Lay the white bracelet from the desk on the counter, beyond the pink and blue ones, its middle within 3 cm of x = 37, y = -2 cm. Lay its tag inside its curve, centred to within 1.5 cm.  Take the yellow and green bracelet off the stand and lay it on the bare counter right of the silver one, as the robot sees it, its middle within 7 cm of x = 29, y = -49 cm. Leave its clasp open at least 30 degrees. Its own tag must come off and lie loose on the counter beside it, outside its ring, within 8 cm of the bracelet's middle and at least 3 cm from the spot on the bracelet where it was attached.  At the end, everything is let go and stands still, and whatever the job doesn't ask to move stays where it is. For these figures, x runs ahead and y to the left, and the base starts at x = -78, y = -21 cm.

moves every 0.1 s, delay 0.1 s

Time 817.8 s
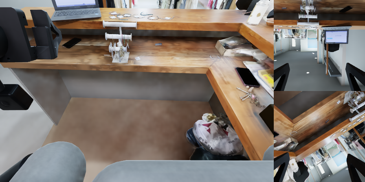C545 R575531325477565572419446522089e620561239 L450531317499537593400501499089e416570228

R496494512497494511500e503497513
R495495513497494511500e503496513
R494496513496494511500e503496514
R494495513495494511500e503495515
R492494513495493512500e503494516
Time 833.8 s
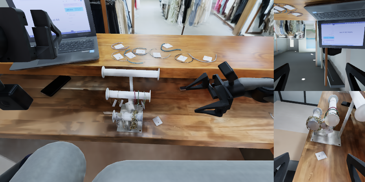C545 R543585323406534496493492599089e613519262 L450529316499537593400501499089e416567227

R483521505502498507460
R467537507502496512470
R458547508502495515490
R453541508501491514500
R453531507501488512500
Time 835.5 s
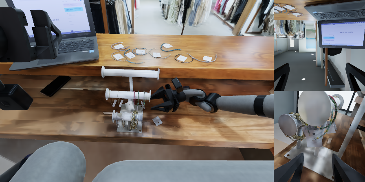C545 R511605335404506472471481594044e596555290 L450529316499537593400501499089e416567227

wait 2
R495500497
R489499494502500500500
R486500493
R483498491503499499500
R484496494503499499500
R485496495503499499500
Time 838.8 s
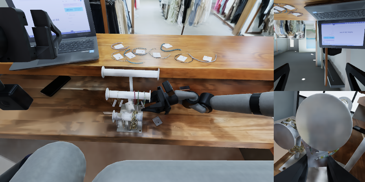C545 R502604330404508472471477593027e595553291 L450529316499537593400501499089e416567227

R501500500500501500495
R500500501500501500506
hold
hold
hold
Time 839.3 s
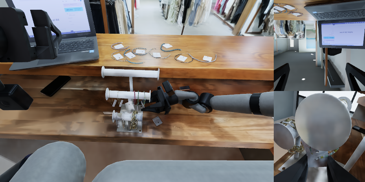C545 R502604330404508472471477593027e595553291 L450529316499537593400501499089e416567227

R502499499
R503497500500502500500
R505497500500506500500
R506498501500508500500
R506503499500505499500
R505504500501504499500
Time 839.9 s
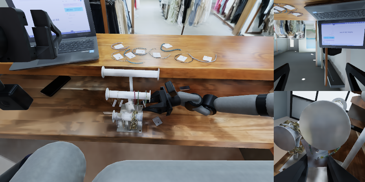C545 R504604331402508481479478595027e597551290 L450529316499537593400501499089e416567227

R502505499
R501507498
R500510499501500497500
R499512499501501495500
R500514500501501493500
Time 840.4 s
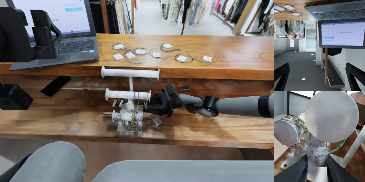C545 R505607330402512484481478596027e598551289 L450529316499537593400501499089e416567227

R499511500502501493500
R498504501502501496500
hold
hold
hold
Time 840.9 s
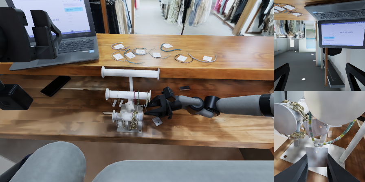C545 R505611331403518486482478596027e599549289 L450529316499537593400501499089e416567227

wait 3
R511500499
R523500497
R540495496499502498500
R551492495498506496500
R554478495496513492500
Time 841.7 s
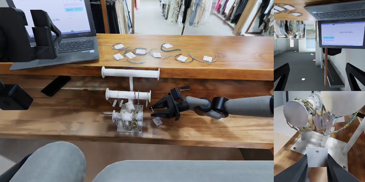C545 R517610328403522487483480596027e603542282 L450529316499537593400501499089e416567227

R552467496494519487500
R552458501493521484500
R553454506494521483500
R552452507494519482500
R549450506494516482500
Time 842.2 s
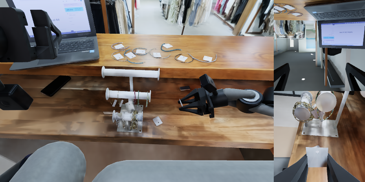C545 R542593326413548512511495599027e611516259 L450529316499537593400501499089e416567227

R547446510495515482500
R545446510494513482500
R544447512493512482500
R544447515494512482500
R547458520492513482500
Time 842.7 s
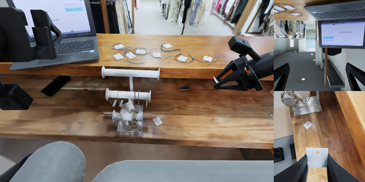C545 R564569330439577520532501595027e609501239 L450529316499537593400501499089e416567227

R551467527491513481500
R550482534490511480500
R546492537489510481500
R545499539489510482500
R545503540488509483500
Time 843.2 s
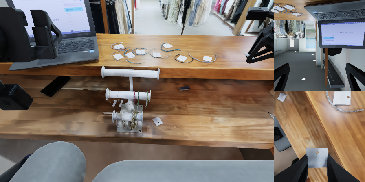C545 R592559346474595515554501584027e604497251 L450529316499537593400501499089e416567227

R542508538488509485500
R538509537489509485500
R522521524492505491500
R508530513495502496500
R502530504
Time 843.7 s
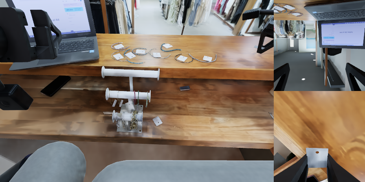C545 R608565360496600503564500577027e597499272 L450529316499537593400501499089e416567227

R501522502
R501515500
R500513499
R500510498
R499506498
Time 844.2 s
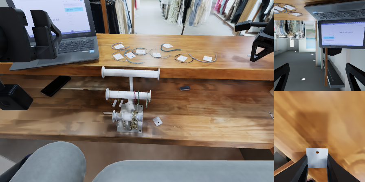C545 R610572362498600502564499577027e597502275 L450529316499537593400501499089e416567227

R499504499
R499503499
R499503499
R499503498
R499503499
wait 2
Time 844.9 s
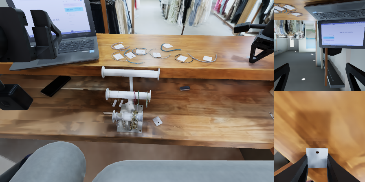C545 R609573361497600502564501577027e597502276 L450529316499537593400501499089e416567227

hold
hold
R500500500500500500516
R500500500500500500516
R500499500501500500512
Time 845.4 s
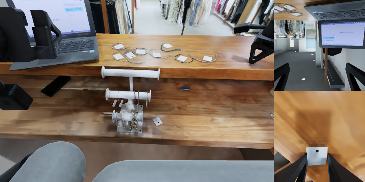C545 R609573361497600501564501576040e598503276 L450529316499537593400501499089e416567227

hold
hold
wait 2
R499491501
R500482500
R501478500
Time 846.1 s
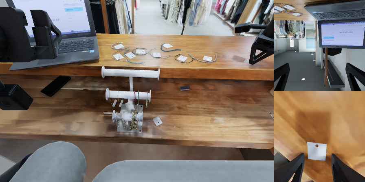C545 R609571361496600502564501576042e598502275 L450529316499537593400501499089e416567227

R501478501
R502488501
R501495501
R501498501
R501498501
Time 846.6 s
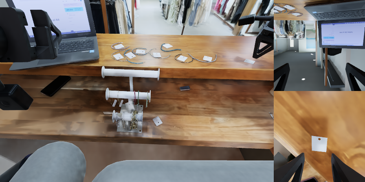C545 R609566361496600502564501577042e597500274 L450529316499537593400501499089e416567227

R501498501
R502498501
R501498500
R501499500
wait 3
R489497492502498504460
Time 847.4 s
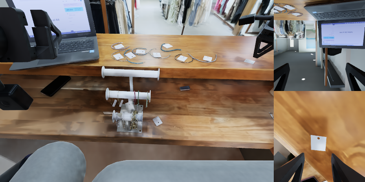C545 R609566361497600502564500577042e598500271 L450529316499537593400501499089e416567227

R479495484505496508460
R466492472509494514473
R461490464511493518493
R457489459512492520500
R456488460513492520500
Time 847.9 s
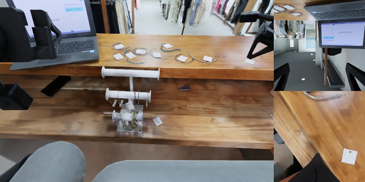C545 R590562348472595514554503584000e604498255 L450529316499537593400501499089e416567227

R453496462513492521500
R451503465512491522500
R452516470510491523500
R452525475508490523500
R453538479505490523500
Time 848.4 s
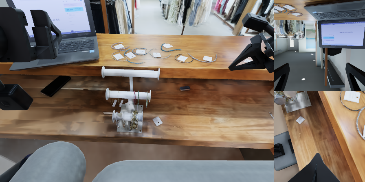C545 R565565332436573523535501594000e609502238 L450529316499537593400501499089e416567227

R453543482504490523500
R453544485504489523500
R451545485504488523500
R449542490504490524500
R449541492503493525500
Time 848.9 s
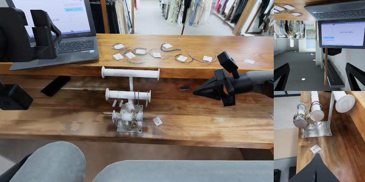C545 R540584326409539514515500599000e611513253 L450529316499537593400501499089e416567227

R447531498502495526500
R449522505501497526500
R454513508501499521500
R458512506499501515500
R469507504499501508500
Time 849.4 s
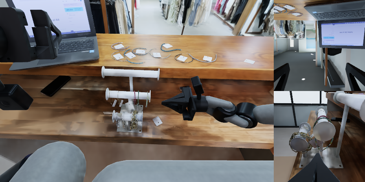C545 R517595327401503509509501600000e609535276 L450529316499537593400501499089e416567227

R478503503500501504500
R491501502
R498502502
R501502501
R501502501
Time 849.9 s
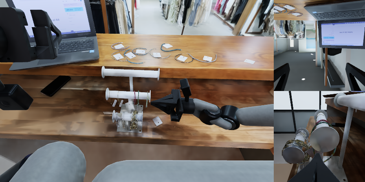C545 R512595328400500509509500600000e607540280 L450529316499537593400501499089e416567227

R501502501
R501502501
hold
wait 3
R495501504
R490503507
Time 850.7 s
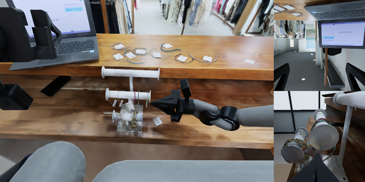C545 R512596328401500511511501599000e606541280 L450529316499537593400501499089e416567227

R487504505
R488506501
R489506500499499499500
R490506500499500498500
R493506500499500492500
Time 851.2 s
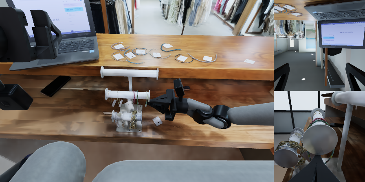C545 R506597330401500511511500599000e604542283 L450529316499537593400501499089e416567227

R496506499498500486500
R498503500498499484500
R499502501499499484500
R501506501499500486500
R501506500499500490500
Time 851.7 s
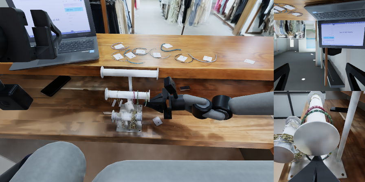C545 R505601331404524511511500599000e603536284 L450529316499537593400501499089e416567227

R501507500499500494500
R501507501499500497500
R501507502
R499506502
R501506503
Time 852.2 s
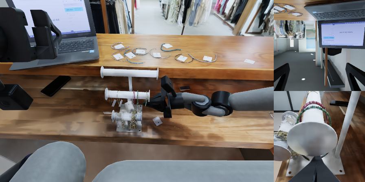C545 R505603333405528511511500599000e603533284 L450529316499537593400501499089e416567227

R501505502
R502502498
R504500496
R512498494499499502500
R522498493499500504500
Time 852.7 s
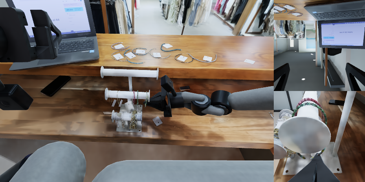C545 R507602333404528510511499599000e603534283 L450529316499537593400501499089e416567227

R523498493499500506500
R521500492499500505500
R512501495
R506501498
R501501498
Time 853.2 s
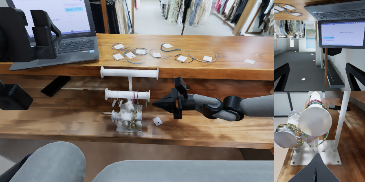C545 R514601331403521511511500599000e606534280 L450529316499537593400501499089e416567227

R501501498
R501501498
R501500498
R501501498
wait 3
R498497500500500505540
R497494501500500509540
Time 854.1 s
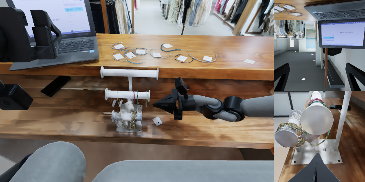C545 R514600330402519510510500599008e606536280 L450529316499537593400501499089e416567227

R495494502501500513540
R492491503502499515528
R488493501501499513514
R487495501500499510506
R488496502500500507500
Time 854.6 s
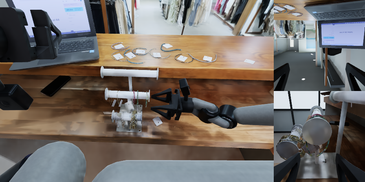C545 R511597330400498509509501600055e606543281 L450529316499537593400501499089e416567227

R488497503501500505500
R489498502501500504500
R489498503501500503500
R493498502
R496498503
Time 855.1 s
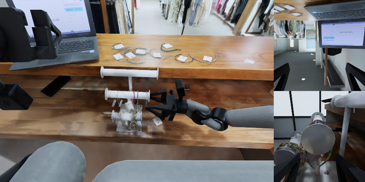C545 R507597330401492509508502600055e604548283 L450529316499537593400501499089e416567227

R498499503
R498499503
R498499502
R498499502
R499499501
hold
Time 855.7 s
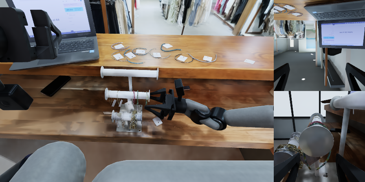C545 R506596331401491509509501600055e604548283 L450529316499537593400501499089e416567227

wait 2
R498500500500500500495
R497500500500500500495
R497499499500500500492
R499500499500500500492
R500500499500499500492
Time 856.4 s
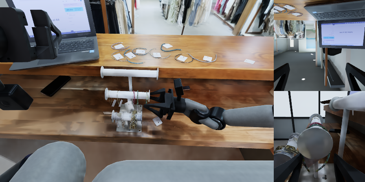C545 R506596332401491510510501600044e603548284 L450529316499537593400501499089e416567227

R500500499500499500492
R500500499500500500492
R500500499500500500492
R500501499500499500495
R500501499500499500495
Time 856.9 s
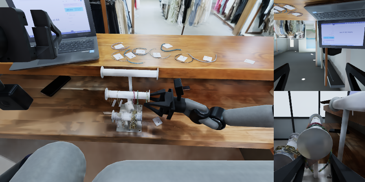C545 R506596331401491509509501600038e603548284 L450529316499537593400501499089e416567227

R500500500500500500506
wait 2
R498500500
R496499500
R495499500
R495500500
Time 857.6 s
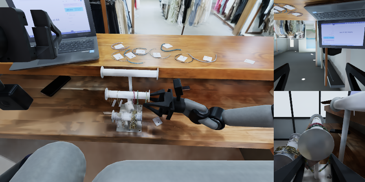C545 R505596331401491509509501600038e603548284 L450529316499537593400501499089e416567227

R497501500
hold
hold
hold
R499500500499500499519
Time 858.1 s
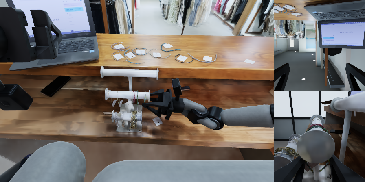C545 R504596331401491509509501600038e603549284 L450529316499537593400501499089e416567227

R499500500500500499519
R500500501500500500513
hold
hold
hold
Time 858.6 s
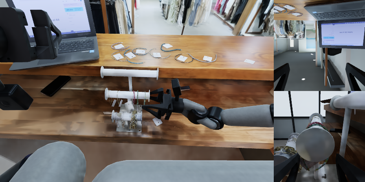C545 R504596331401492509509501600055e603547284 L450529316499537593400501499089e416567227

hold
R510500499500499497500
R520500498500498494500
R529500499500500488500
R530498497501500483500
R526492495504501478500
R522489496506502473500
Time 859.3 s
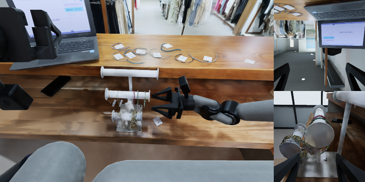C545 R515596329401514507507498600055e607534278 L450529316499537593400501499089e416567227

R518487497507503472500
R516485499507503472500
R512484499505503472500
R507483499504503472500
R501481500503503472500
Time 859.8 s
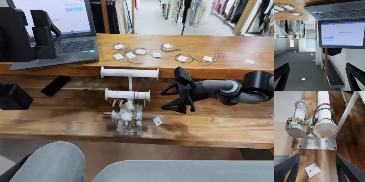C545 R521590327421560513507487599055e606510268 L450529316499537593400501499089e416567227

R497480500502504473500
R491479500501504473500
R486477500500503473500
R483480500500503473500
R482485500499503473500
